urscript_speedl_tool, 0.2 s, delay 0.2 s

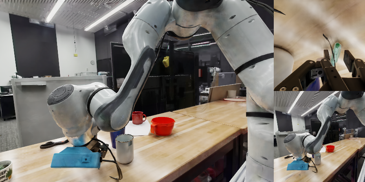R -176 318 507, 6 86 51, -100 2 9, 33. Camera 337, 0 9 100, 100 3 0

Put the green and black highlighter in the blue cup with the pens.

speedl(in_tool([0.009, -0.001, 0.014, 0.00, 0.00, 0.00]), a=5)
rq_move(160)
